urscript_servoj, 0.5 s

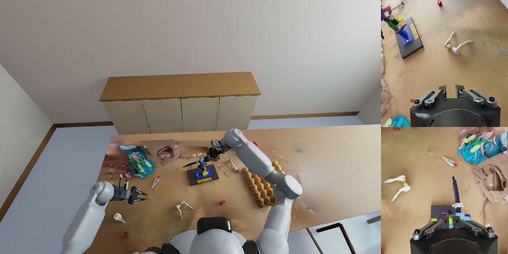R joints 14 56 -31 82 7 -29 -87, 546 -36 258, 5 51 -86, 97 19 16, 7. L joints -53 12 84 -114 -20 -5 72, 348 325 216, 19 -49 -85, -94 17 -31, 18. Camera -54 53 1290, 66 -1 -75, -4 -100 -2
servoj([0.2373, 0.9743, -0.5434, 1.4238, 0.1286, -0.5136, -1.5125]) # right
rq_move(235) # right
servoj([-0.9285, 0.2128, 1.4712, -1.9840, -0.3432, -0.0882, 1.2488]) # left
rq_move(205) # left

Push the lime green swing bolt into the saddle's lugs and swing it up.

servoj([0.5226, 1.0841, -0.9587, 1.1089, 0.4788, -0.4272, -1.5257]) # right
rq_move(255) # right
rq_move(203) # left
